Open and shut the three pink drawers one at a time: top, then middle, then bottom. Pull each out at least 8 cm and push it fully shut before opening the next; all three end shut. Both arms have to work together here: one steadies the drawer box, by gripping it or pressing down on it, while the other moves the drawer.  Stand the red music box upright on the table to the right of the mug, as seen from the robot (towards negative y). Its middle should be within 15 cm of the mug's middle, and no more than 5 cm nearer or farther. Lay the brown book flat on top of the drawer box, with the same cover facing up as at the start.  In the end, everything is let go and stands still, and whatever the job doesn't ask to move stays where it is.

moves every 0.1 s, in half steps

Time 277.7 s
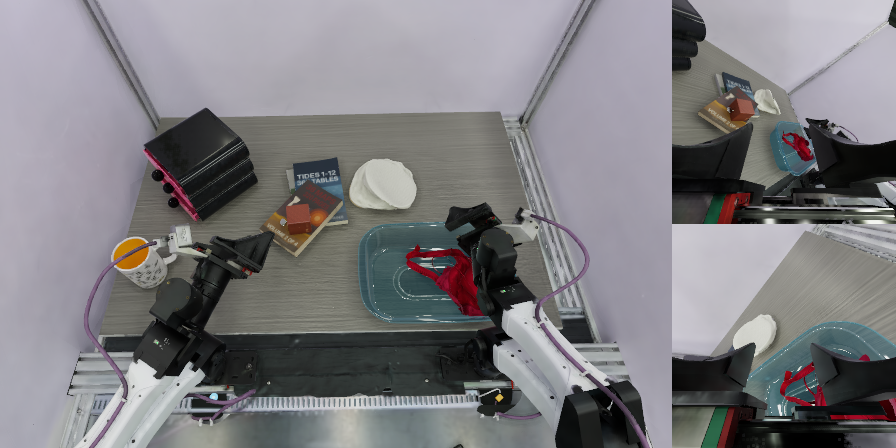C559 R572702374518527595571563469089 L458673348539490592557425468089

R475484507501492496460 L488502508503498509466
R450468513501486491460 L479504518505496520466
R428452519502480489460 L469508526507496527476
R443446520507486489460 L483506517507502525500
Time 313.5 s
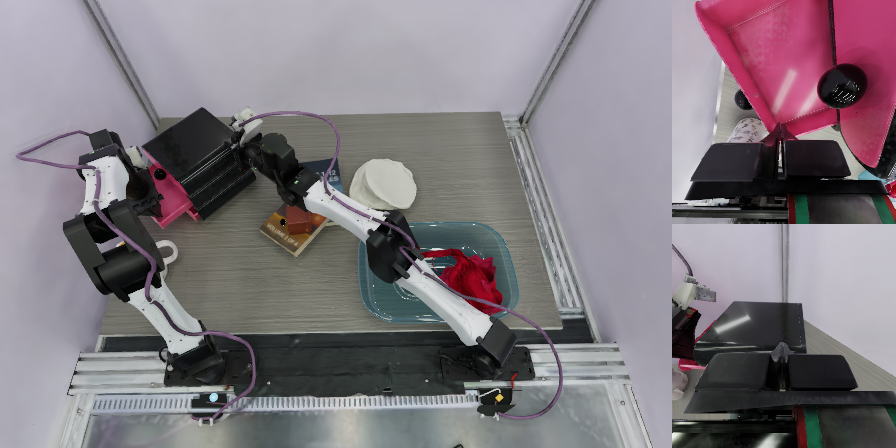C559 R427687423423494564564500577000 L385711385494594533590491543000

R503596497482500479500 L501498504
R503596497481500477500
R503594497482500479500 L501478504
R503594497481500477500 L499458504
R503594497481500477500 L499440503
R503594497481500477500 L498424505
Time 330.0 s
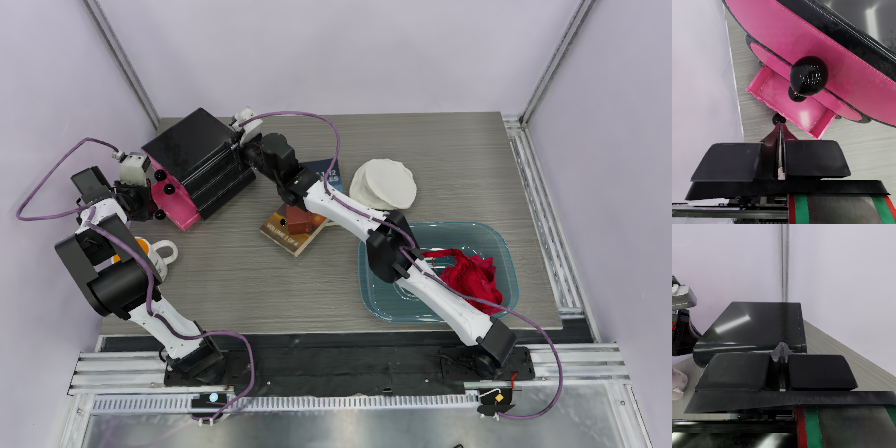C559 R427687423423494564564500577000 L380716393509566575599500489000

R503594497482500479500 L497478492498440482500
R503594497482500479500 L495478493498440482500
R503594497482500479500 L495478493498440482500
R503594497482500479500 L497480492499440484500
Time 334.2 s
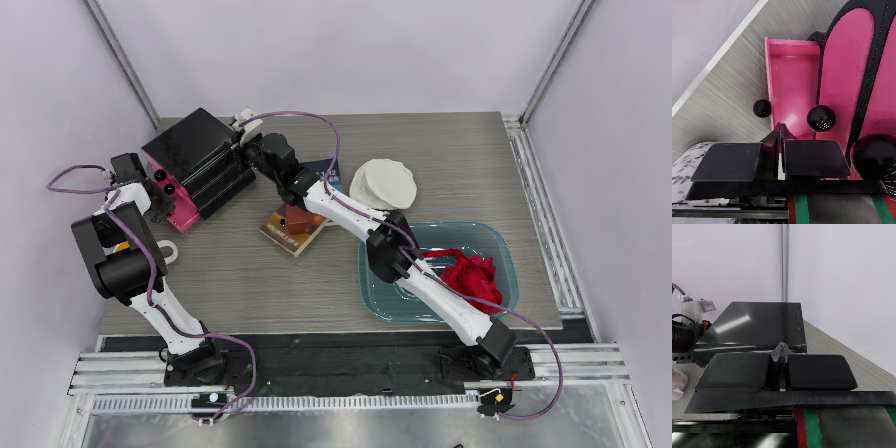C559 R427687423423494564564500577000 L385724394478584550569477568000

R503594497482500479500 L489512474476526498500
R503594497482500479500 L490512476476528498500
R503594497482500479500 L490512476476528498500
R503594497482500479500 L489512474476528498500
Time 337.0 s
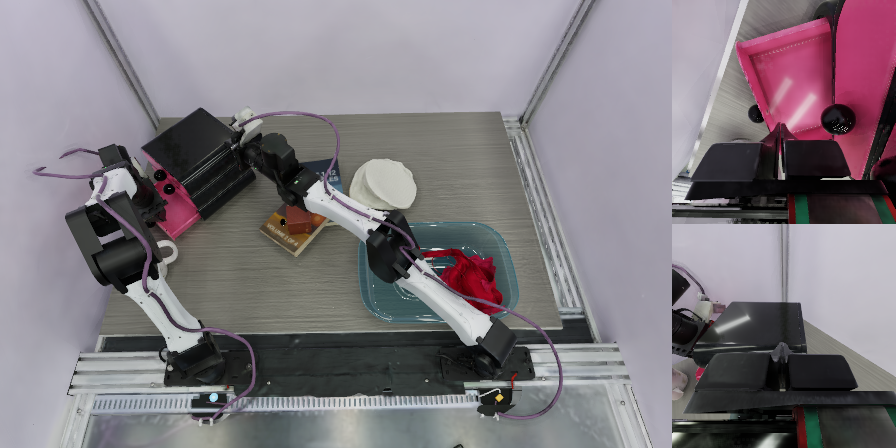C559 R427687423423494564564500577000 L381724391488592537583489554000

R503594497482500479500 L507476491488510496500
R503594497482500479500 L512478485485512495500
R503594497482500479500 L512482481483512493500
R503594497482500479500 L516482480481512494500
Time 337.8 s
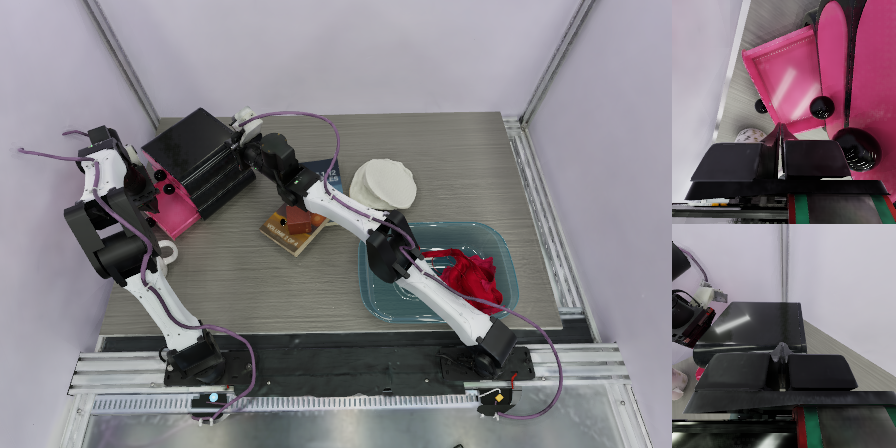C559 R427687423423494564564500577000 L380716391493596528587492548000

R503594497482500479500 L511480464487508494500
R503594497482500479500 L504490456483512493500
R503594497482500479500 L499496454480516492500
R503594497482500479500 L490498453478518493500
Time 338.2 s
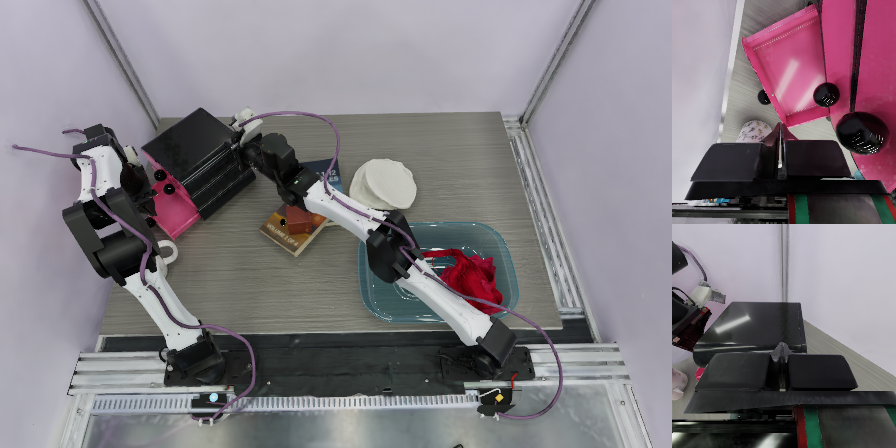C559 R427687423423494564564500577000 L380714387496597523589493545000

R503594497482500479500 L489508449473520490500
R503594497482500479500 L492514446469522490500
R504594499481500477500 L493516443466524488500
R504594499482500479500 L498530452475520490500
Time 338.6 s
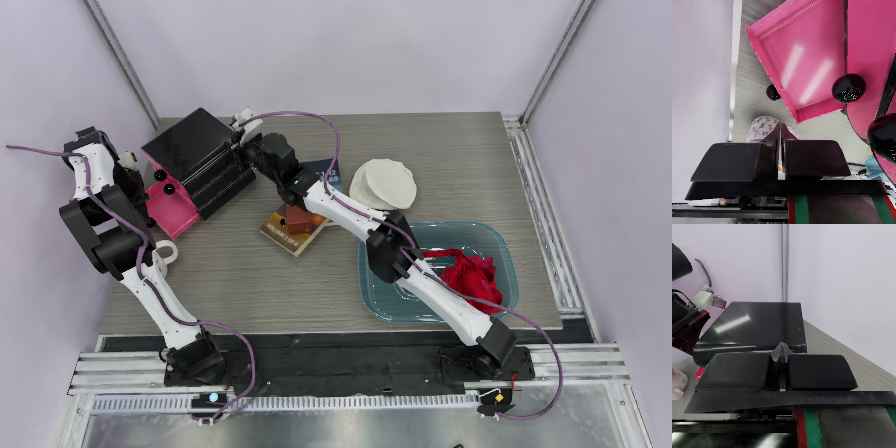C559 R427687423423494564564500577000 L377715383501599513592494538000

R503594497482500479500 L501544460481514494500
R503594497482500479500 L507558470488508496500
R501594497482500479500 L511570477490506497500
R503594497482500479500 L520556502506498492500
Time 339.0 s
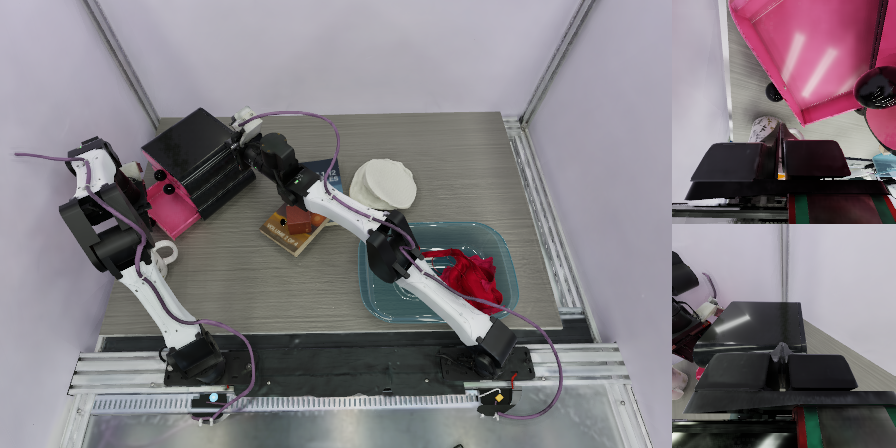C559 R427687423423495564564500577000 L377722380504600508593494535000

R503594497482500479500 L527534522519490489500
R503594497484500478500 L537514540532484482500
R504594499484500478500 L543498551541480477500
R503594497482500479500 L546482552545478476500
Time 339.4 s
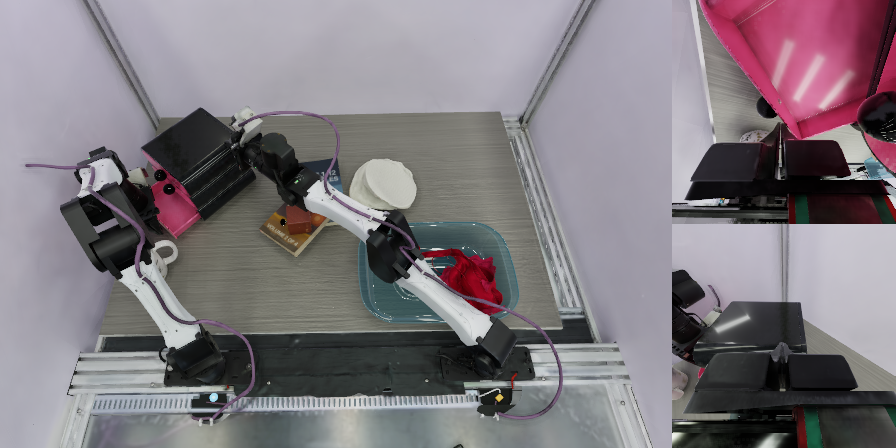C559 R427687423423495564564500577000 L381729383511598516591484539000

R504594499482500479500 L543466557549478477500
R503594497482500479500 L537460553548480481500
R503594497482500479500 L534462548548480485500
R503594497482500479500 L530464543545482489500
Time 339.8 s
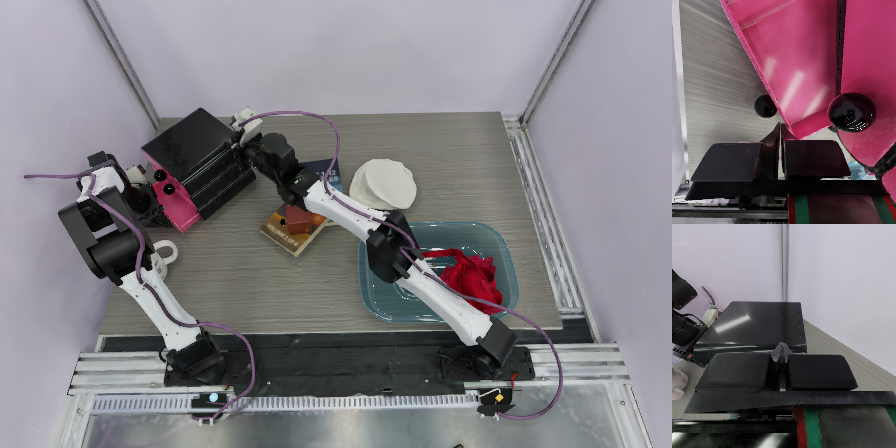C559 R427687423423495564564500577000 L386728388516592535584469544000

R503594497482500479500 L526466539544482491500
R503594497482500479500 L525466540542484494500
R503594497482500479500 L524466538543486496500
R503594497482500479500 L522466539541486496500
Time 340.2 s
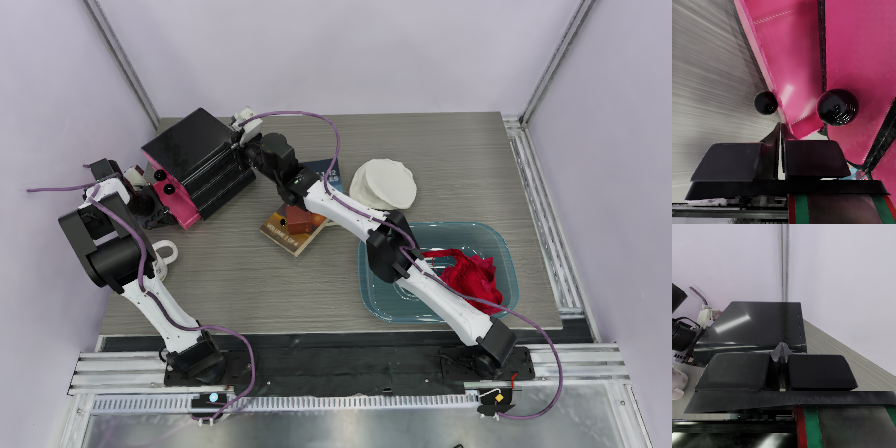C559 R427687423423495564564500577000 L388728390514587547580462546000

R503594497482500479500 L522466539542486498500
R503594497482500479500 L522466539540486499500
R503594497482500479500 L521466537540486499500
R503594497482500479500 L523464536540488499500
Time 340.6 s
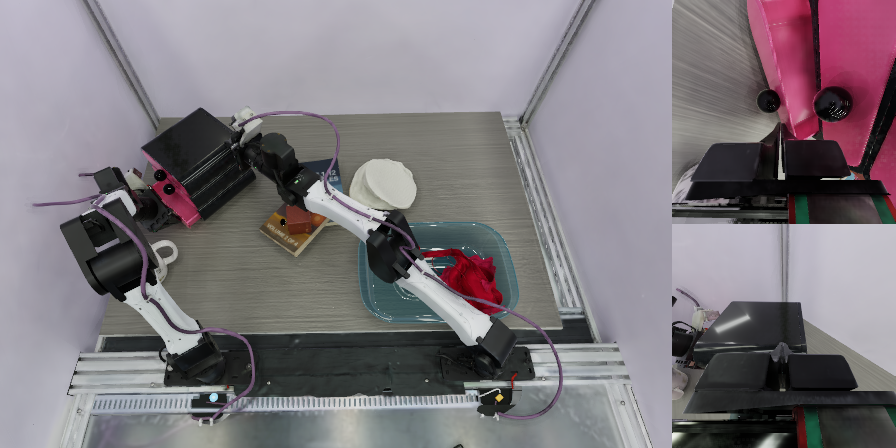C559 R427687423423495564564500577000 L390729392510581558576456548000

R503594497482500479500 L525464536540490501500
R504594499482500479500 L525464534539492501500
R504594499482500479500 L522464533536492500500
R503594497482500479500 L519464531532494501500
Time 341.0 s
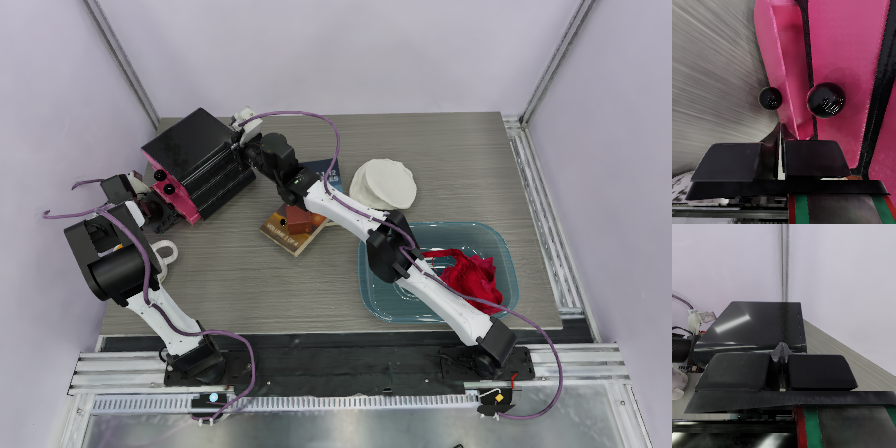C559 R427687423423495564564500577000 L392729394506575566573451548000

R503594497484500478500 L519464529530494502500
R501594497482500479500 L520464527530496502500
R503594497482500479500 L519464525529496503500
R503594497482500479500 L516464522529496505500
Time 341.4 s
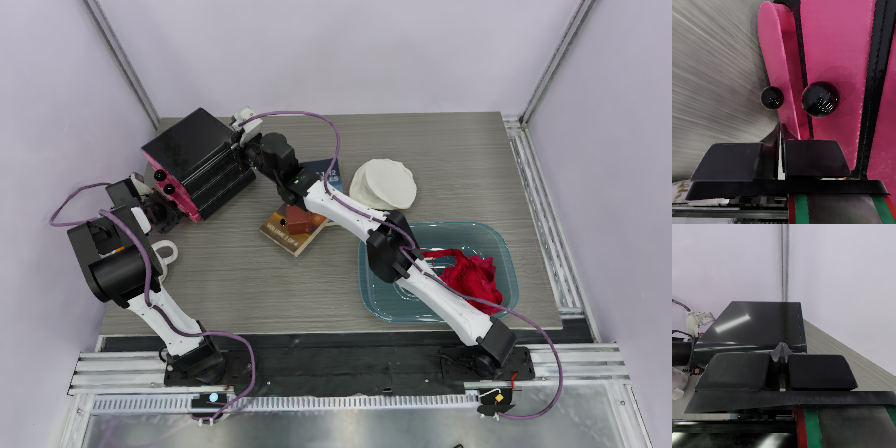C559 R427687422423495564564500577000 L393729396504570572571448547000

R503594497484500478500 L518466521527494505500
R503594497484500478500 L519466523527494505500
R503594497482500479500 L519466525525494504500
R504594499482500479500 L524466532521496505500
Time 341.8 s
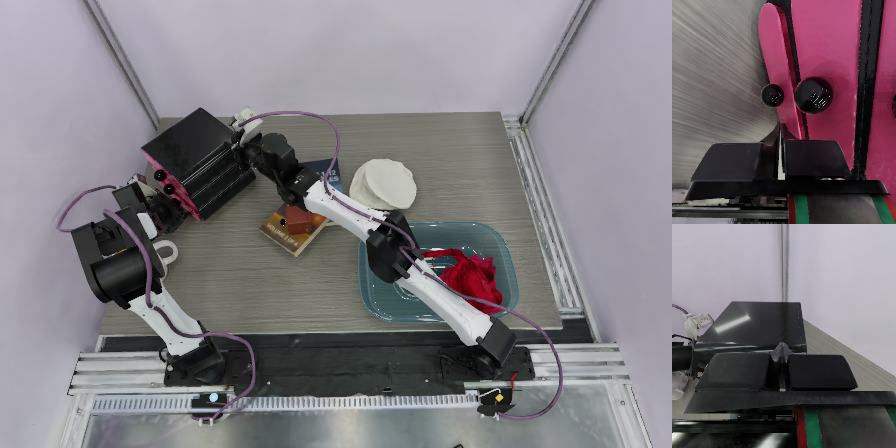C559 R427687423423495564564500577000 L395729397502565576570445545000

R504594499482500479500 L525466536518498504500
R503594497482500479500 L521466531517500505500
R503594497482500479500 L515468524514500504500
R503594497482500479500 L516468522516502503500
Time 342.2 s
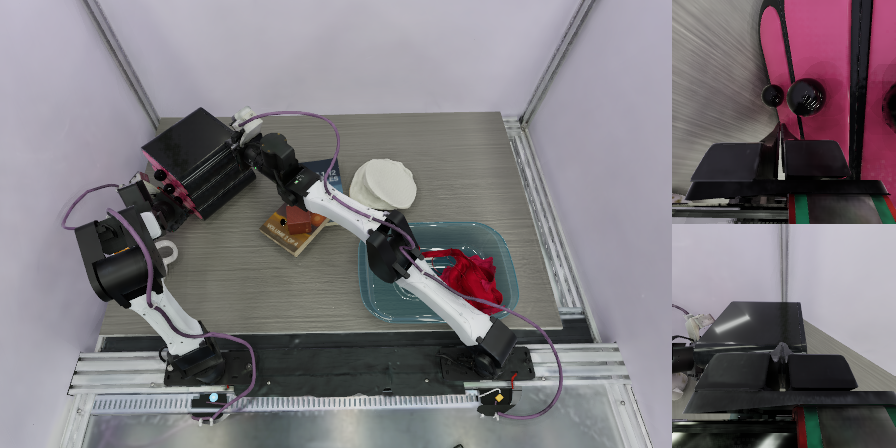C559 R427687423423495564564500577000 L396729399500565576570446546000

R503594497482500479500 L516466522515502501500
R503594497482500479500 L503464508515504501500
R503594497482500479500 L492462494515504501500
R503594497482500479500 L492464494515504501500
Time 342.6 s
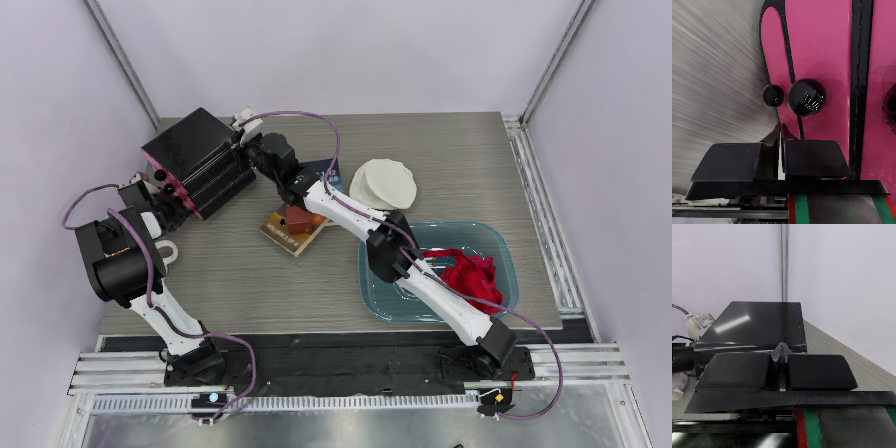C559 R427687423423495564564500577000 L396728398500564577570445546000

R503594497482500479500 L488458485515506501500
R503594497482500479500 L482460479512504504500
R503594497482500479500 L482466472510504503500
R503594497482500479500 L484460467506504504500
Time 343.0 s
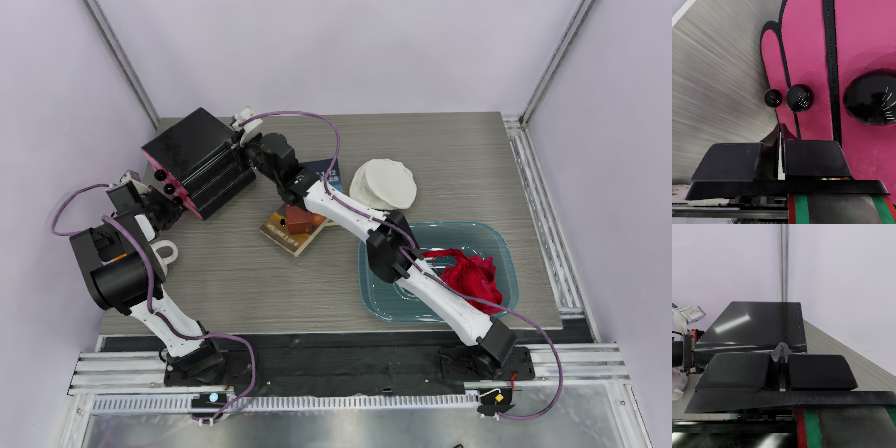C559 R427687423423495564564500577000 L393724398500560580570443543000

R503594497482500479500 L489454463
R503594497482500479500 L497466467
R503594497482500479500 L502478474
R503594497482500479500 L504492482
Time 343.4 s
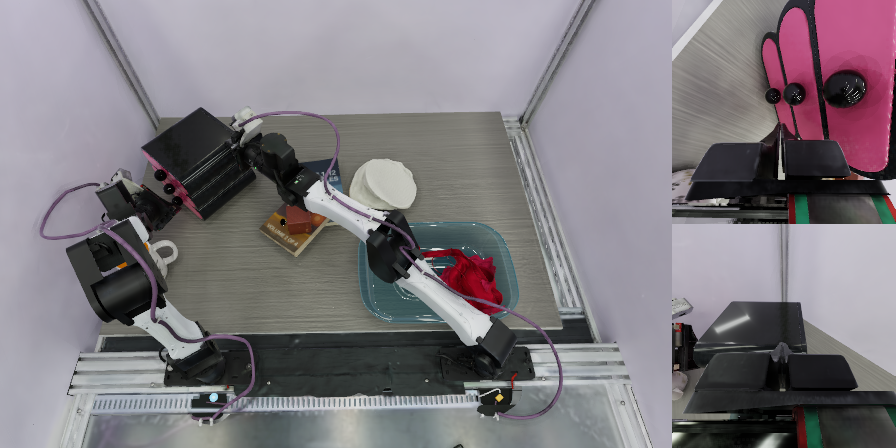C559 R427687423423495564564500577000 L392719395500559581570443542000

R503594497482500479500 L503498484
R503594497482500479500 L502496487
R503594497482500479500 L500494489
R503594497482500479500 L500494489
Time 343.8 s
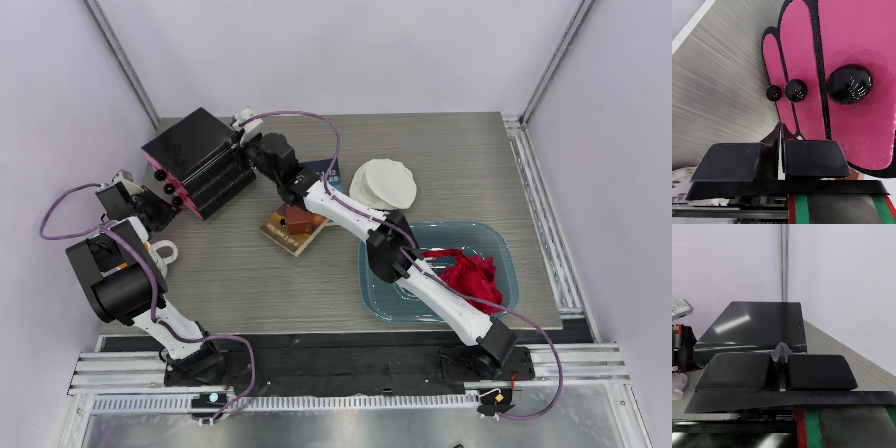C559 R427687423423495564564500577000 L392719394501560580571443542000

R503594497482500479500 L499494492
R504594499482500479500 L502498495
R503594497482500479500 L502504495
R503594497482500479500 L503508497
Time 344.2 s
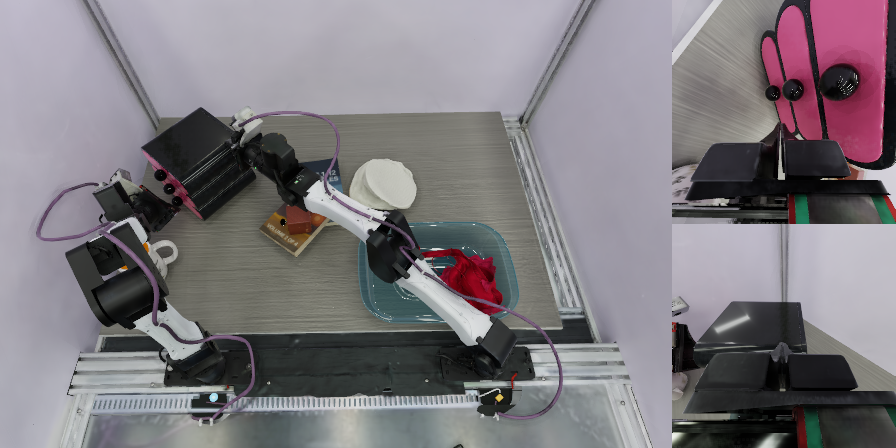C559 R427687423423495564564500577000 L392718393501559581572443541000

R503594497482500479500 L503506497
R503594497482500479500 L502504499
R503594497482500479500
R503594497482500479500
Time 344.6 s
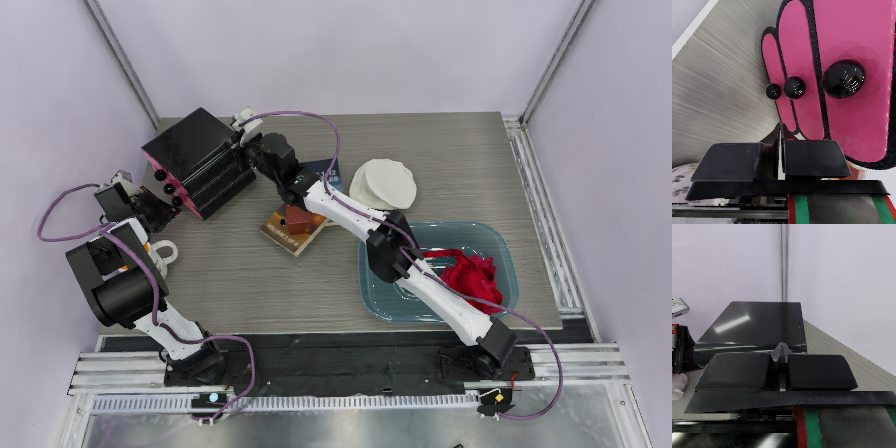C559 R427687423423495564564500577000 L392719393501560580572443541000

R504594499482500479500
R503594497482500479500
R503558497492500490500 L498482501
R503524497503500501500 L497462499
R503488497510500511500 L495444498
R502456499517500519500 L490422501
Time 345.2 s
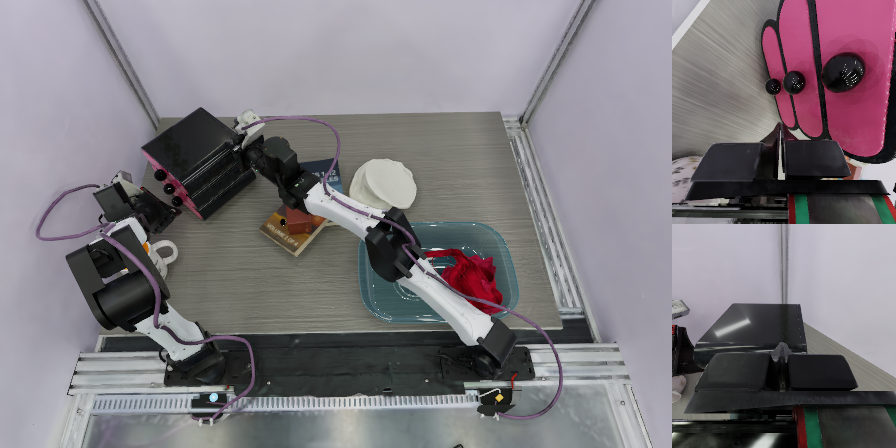C559 R427687422423490564564500577000 L393717391502561579571443542000

R502422499523500528500 L486410507505498502500
R502392499530500536500 L487412505
R510376492529500534500 L492440501
R518360485526500533500 L496466499
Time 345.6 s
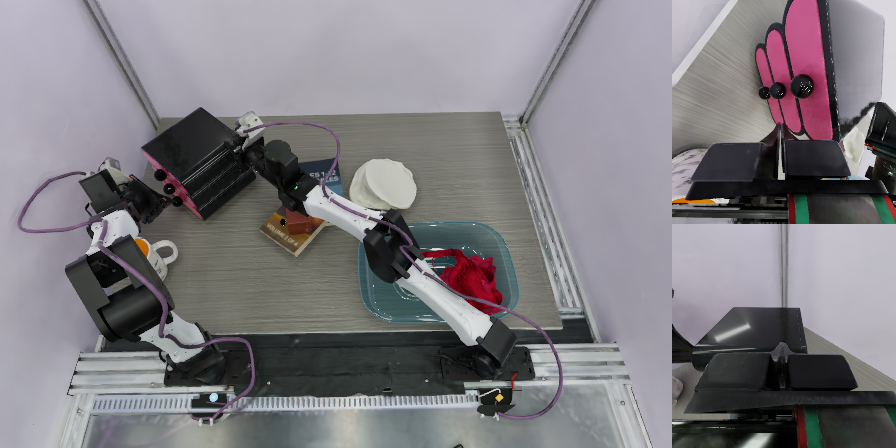C559 R427687423424484563564500577000 L392706392501559580571443541000

R534368458524504515540 L496484499
R545372435521508499540 L496488501
R540370444521508499540 L493484505
R525356464525508512515 L492482507
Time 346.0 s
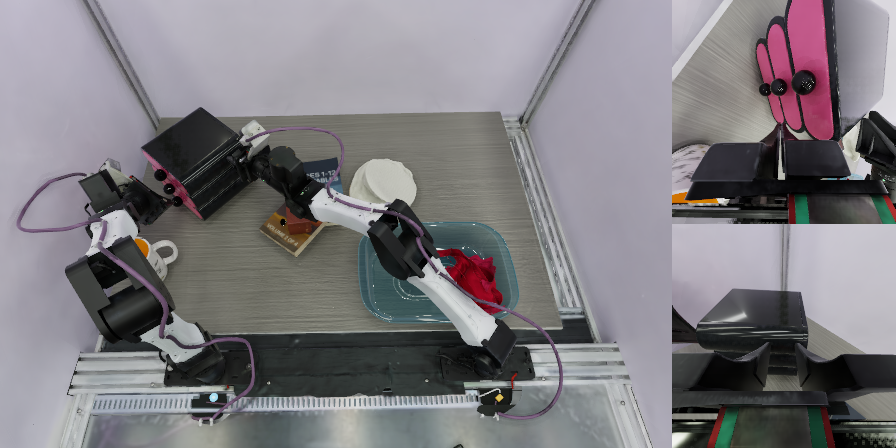C559 R432691416423495564564494576047 L392706391501561579570443543000

R510336482530504526511 L492482507
R511340490529504528500 L494484506
R514338491527504529500 L497492503
R512336492527504529500
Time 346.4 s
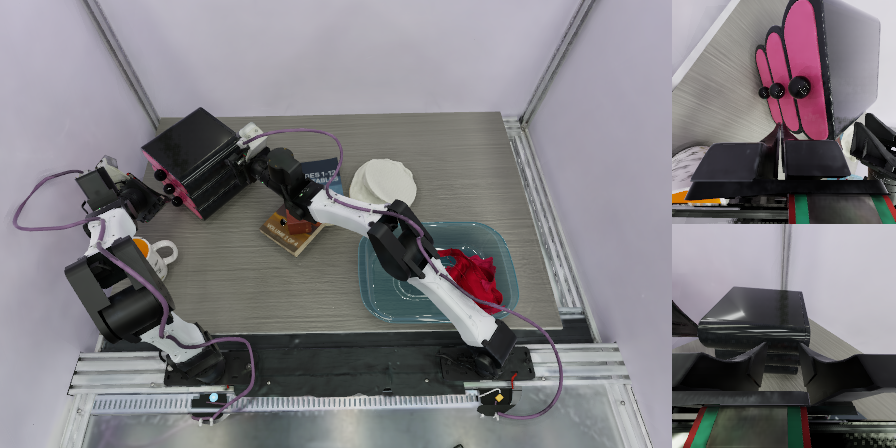C559 R432691416424496565565493576051 L391704392501560580571443542000

R512338492527504529500
R509348490525502529500
R519380464522504514500 L499484492497512510500
R530424441518508496500 L499470484493522517500
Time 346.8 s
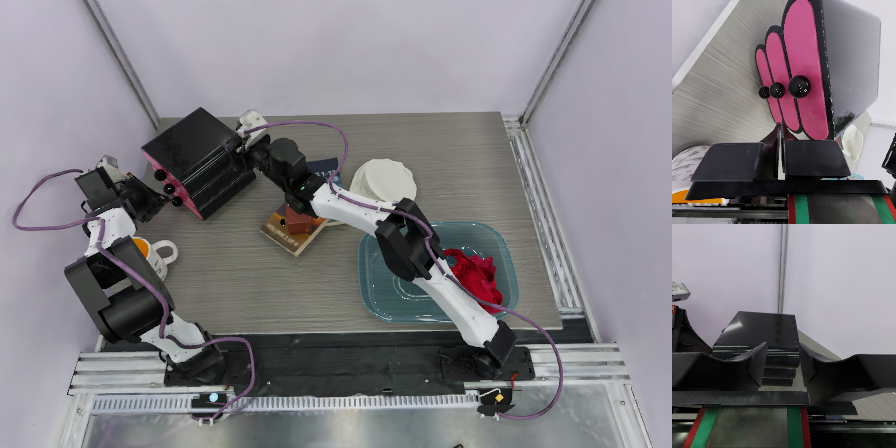C559 R434674415426485566567491574051 L391704392501560580572444541000

R531472436511508483500 L500466481493524517500
R529508431509510471500 L508464468496530518500
R530534434507512466500 L520470453497536516500
R530558453503514465500 L521480452496534512500
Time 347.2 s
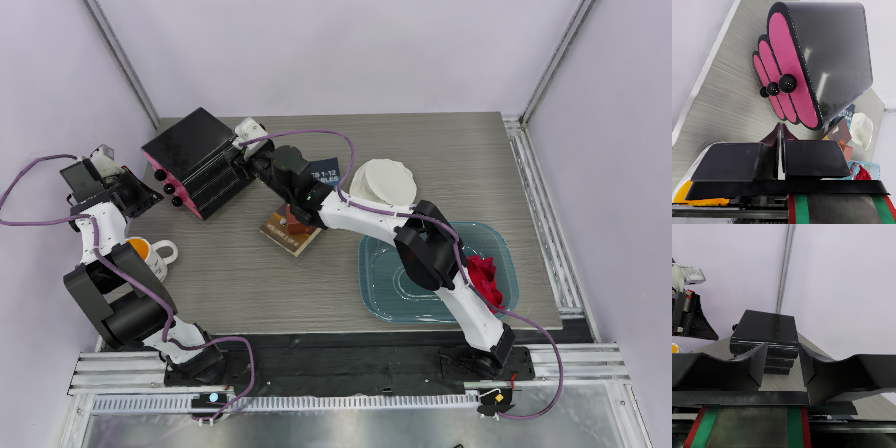C559 R439668402427489567568479570051 L390697388506561579582452531000

R533564450505514460500 L531478455498538513500
R537564447506516458500 L541476458500544513500
R534564457505514460500 L541484465501538508500
R530564452509516459500 L556480466498540511500
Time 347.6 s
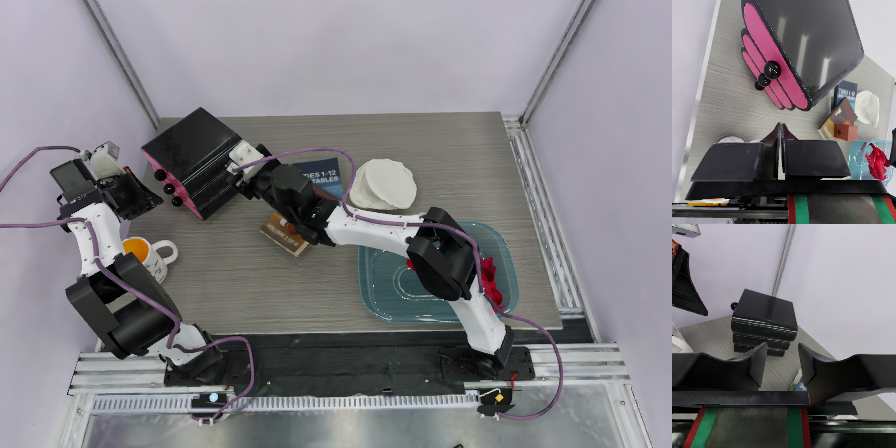C559 R444672393430498571567465565051 L393692383515561578589458516000

R530568452510516456500 L572480464495540515500
R528572465508514461500 L566484471494534513500
R527578461508516457500 L581488476493538517500
R527578461511518454500 L584494481490540520500
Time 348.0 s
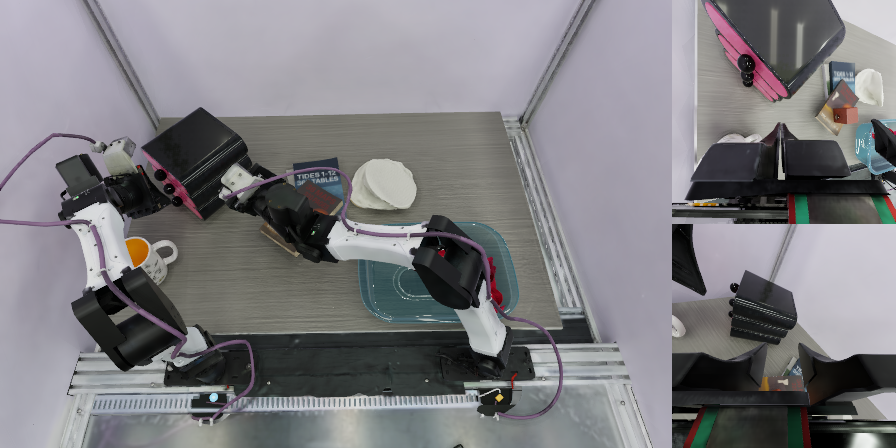C559 R447677385434504575564451559051 L402688380522562575594466500000

R534588457514520449500 L595506486486544520500
R533594450514520444500 L593512489483546523500
R534596452516520442500 L580518493481546519540
R536596458517522441500 L573526496480546515540
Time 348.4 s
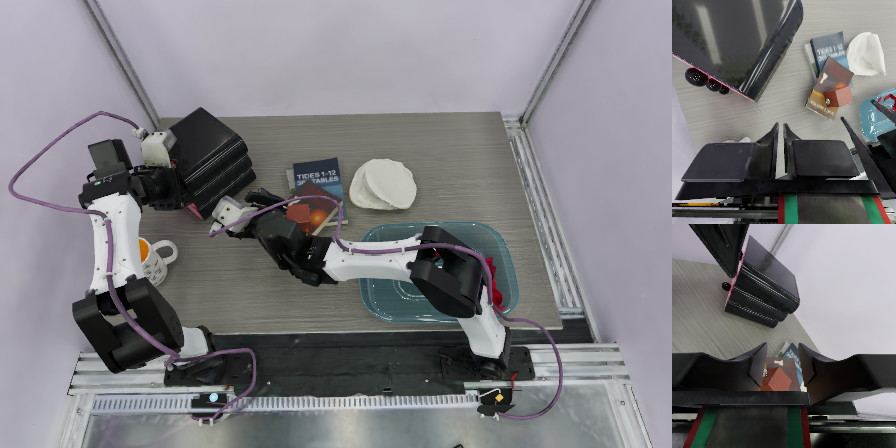C559 R450685376441511580555433550051 L417685380534567566594476477021

R538600463517522441500 L570534501478548516540
R539608465517524441500 L573546502477548519540
R537622468516524437500 L578550498476548523540
R536638468516524435500 L578544498479548524528
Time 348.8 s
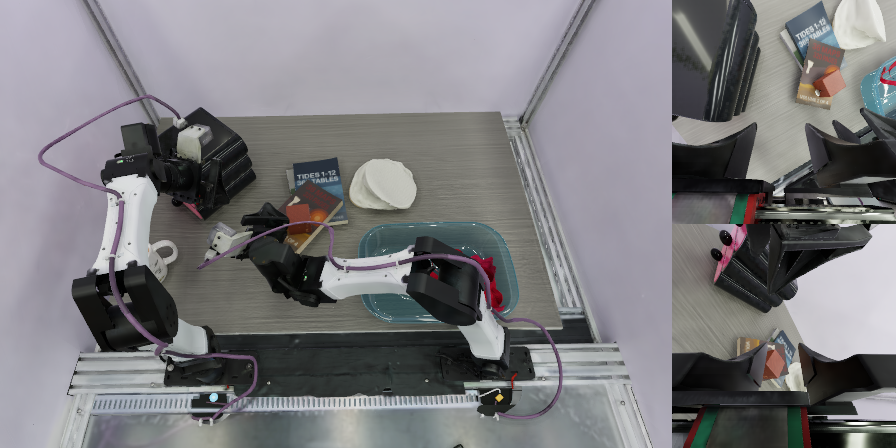C559 R454689369451514586543418537051 L429687381543573553587482454078

R536658468514522431500 L576540499481546526506
R531644481510518444500 L547538496483532519500
R534640482511518445500 L547540494484532520500
R534632482512518449500 L551542493484532520500
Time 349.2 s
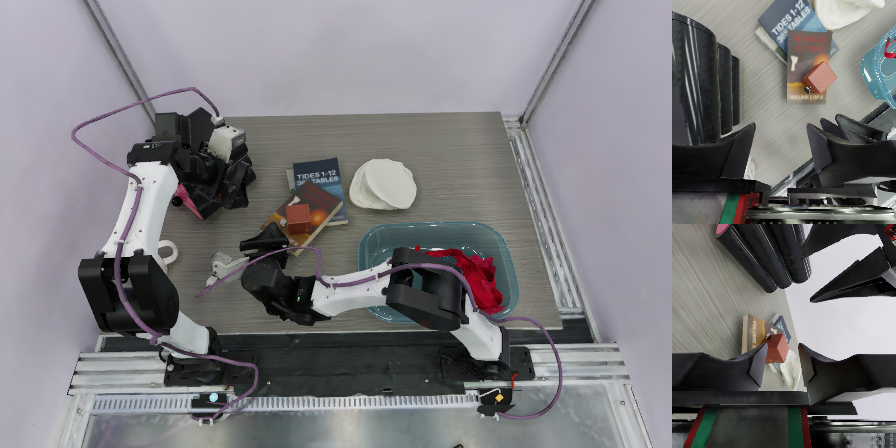C559 R457701365461518590525408529051 L439688382546578542577488438081

R536638477515520446500 L564540497485540524500
R531630479511514454500 L556538495486532520500
R534636477511514452500 L548540492486532520500
R539632478511516454500 L544540491486530520500
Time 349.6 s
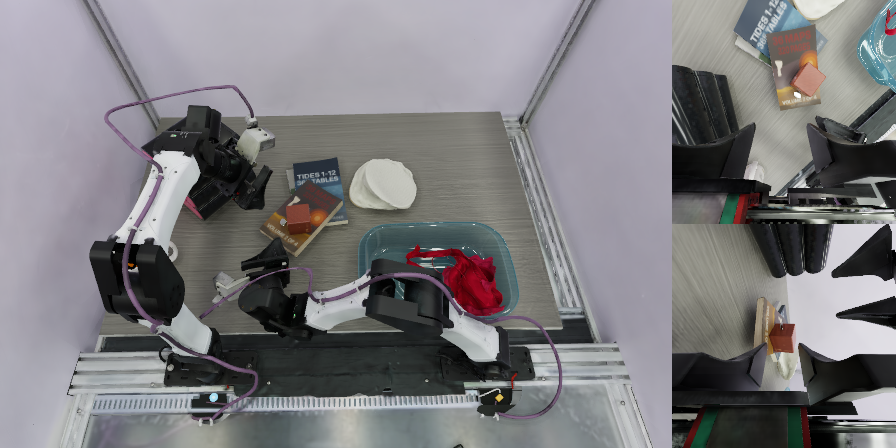C559 R460712361470518593509403522051 L448689383547582533565493425081

R536620483511516458500 L540538494488528519500
R531604487507512466500 L554542492486536522500
R523578494505508477500 L558546490487540524500
R519554500502506487500 L561548492488544527500
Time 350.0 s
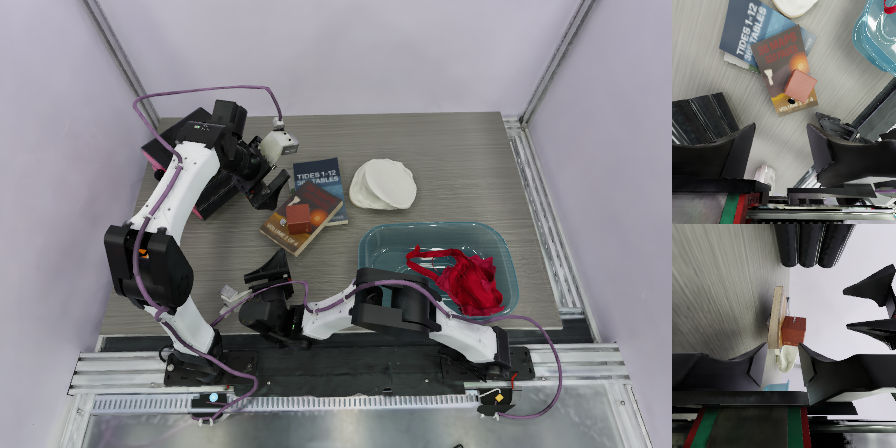C559 R462719359475518595498402518051 L457691384546586524551497414081

R518550502500506489500 L558552490488546527500
R515554501500506489500 L535548486487534524500
R515554501500504489500 L524548485487530524500
R513552502499504490500 L516548486489528523500
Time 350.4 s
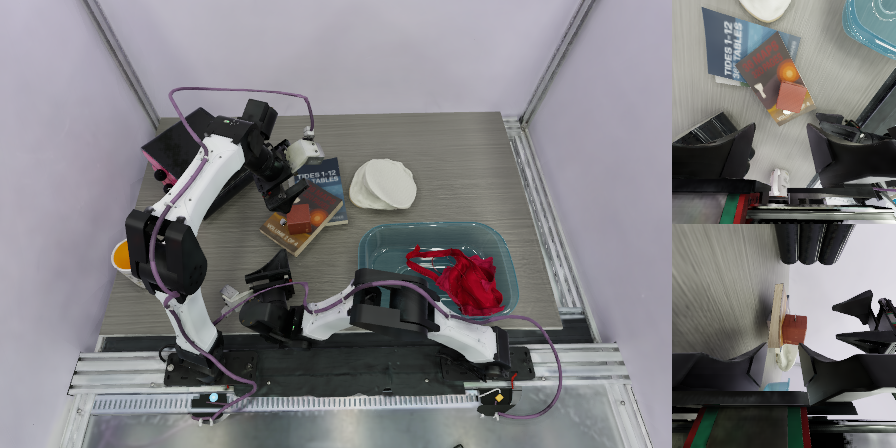C559 R463721359477518596497402517051 L465694385543589515534500406081

R511544500499502490500 L519548487489528523500
R509526501498502494500 L516546486488524521500
R504510501 L512546485488520519500
R503502501 L506544487490518518500
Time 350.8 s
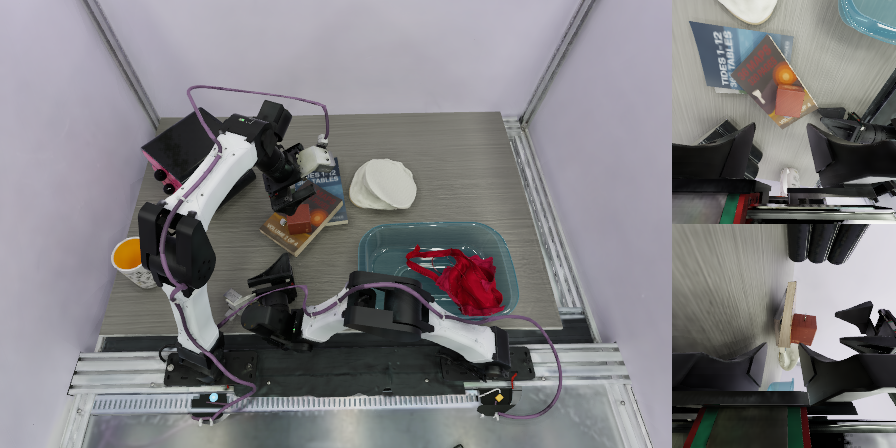C559 R464726359478519596494402518051 L468696385539591511523502403081

L504544488490518518500
L506546487490520518500
L507546485490520518500
L503544484490516518500
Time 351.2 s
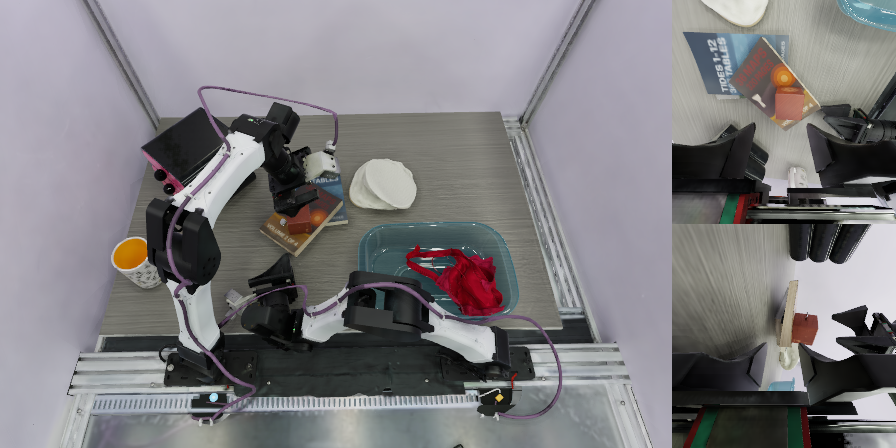C559 R464726358478519596494402518051 L470699385536593508514503401081

L499538485489512517500
L497532486490506514500
L495530487489504512500
R498496501 L495530485489502510500
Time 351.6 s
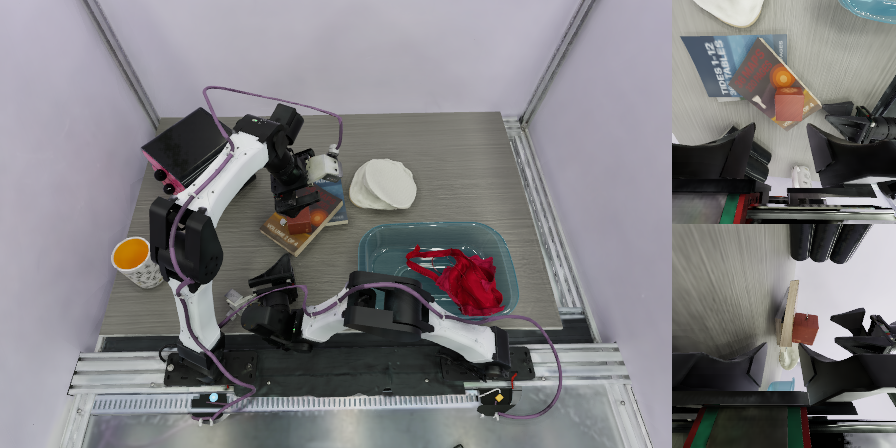C559 R464726358478519596493402518051 L470699385534594507511504401081

R498496501 L495532485489502510500
L495528487488500508500
L496522489492500507500
L497512491493500505500
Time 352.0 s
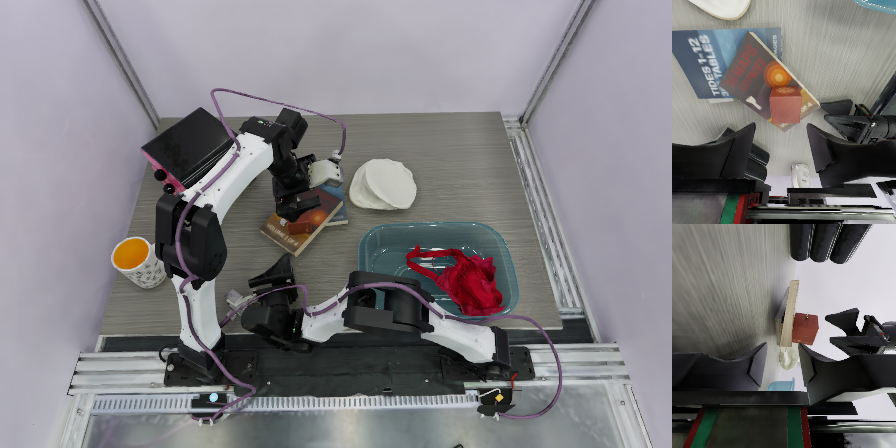C559 R464726358478519596493402518051 L470703384531595503510500400081

L498502494
L499500496
hold
hold
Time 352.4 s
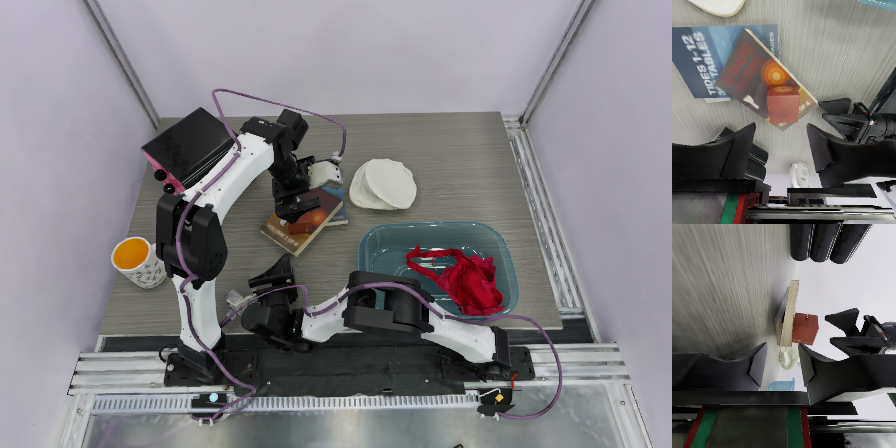C559 R464726358478519596493402518051 L470703383530595501510498400081

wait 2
L504514499502496499500
L509528495502494499500
L511542494502494499500
L514546497504494499500
L515542507507496495500
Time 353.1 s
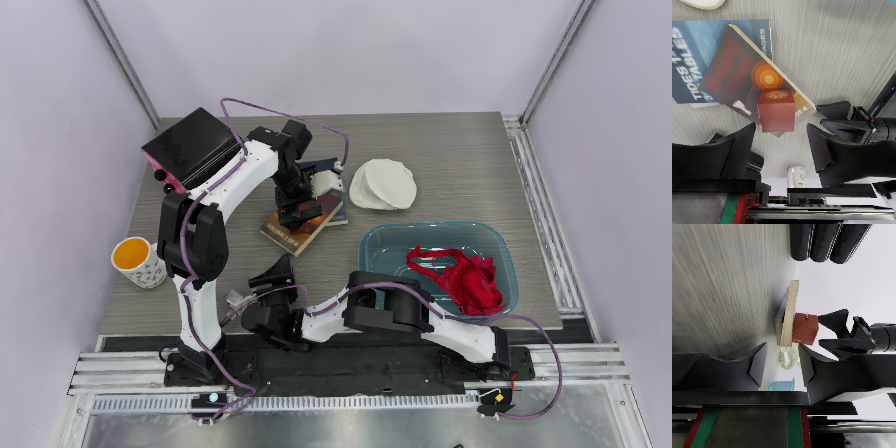C559 R464726358478519596493402518051 L471710381528596499511496401081

L515540514509496495500
L515536514507496495500
L515532512507496495500
L512522511506496498500
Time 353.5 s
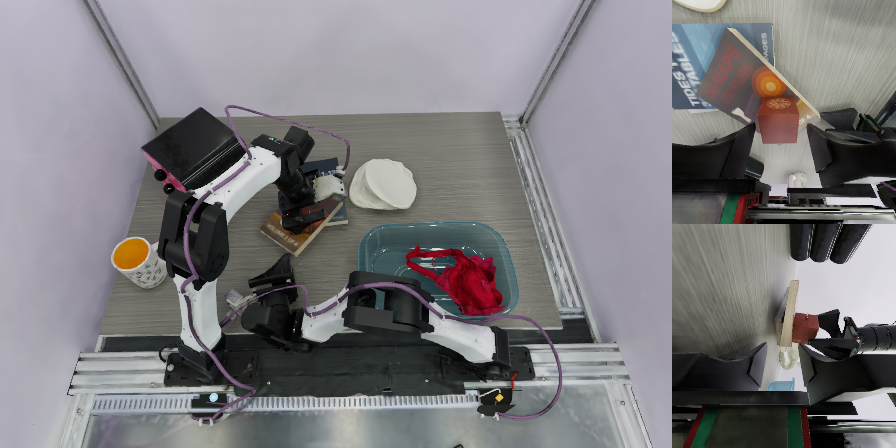C559 R464726358478519596493402518051 L472714382529596501511497401081

L508518506
L504512505504496499461
L503510503502498499461
L501510502502498499471
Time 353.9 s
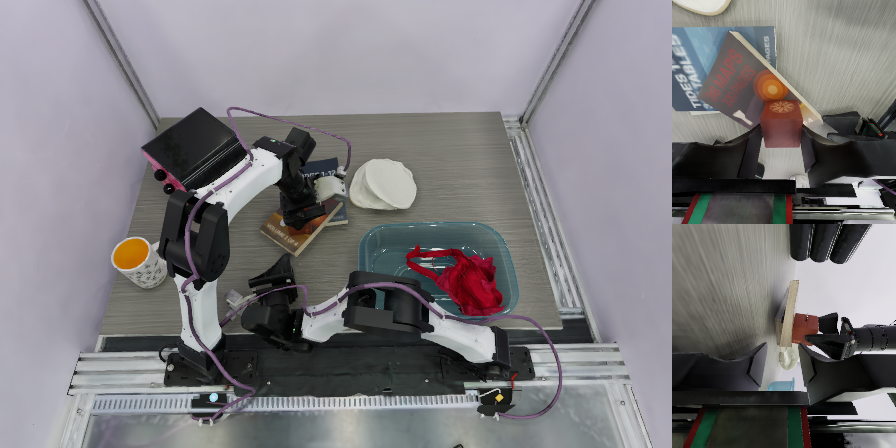C559 R464726358478519596493402518051 L473715382530595502511499401054

L500508500502498499489
L500508500502498499489
L500508500502498499489
L497480499
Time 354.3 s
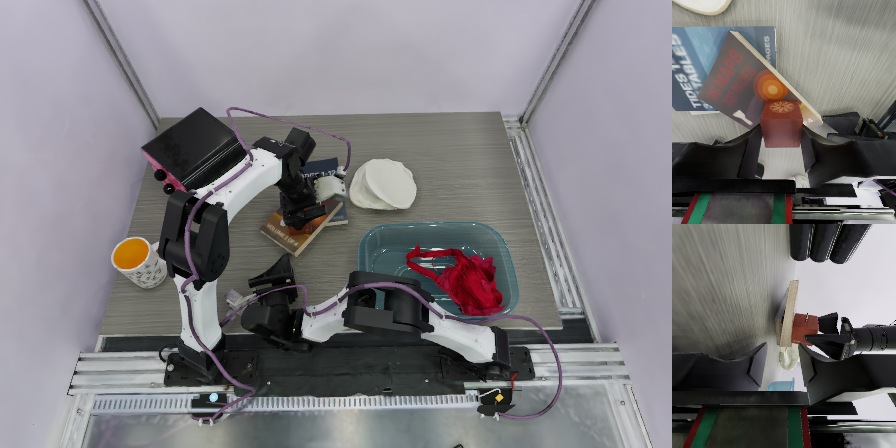C559 R464726358478519596493402518051 L473715382530595502512499401055

L492452496
L462428482502502499490
L432404469502506499490
L411410459503508497490
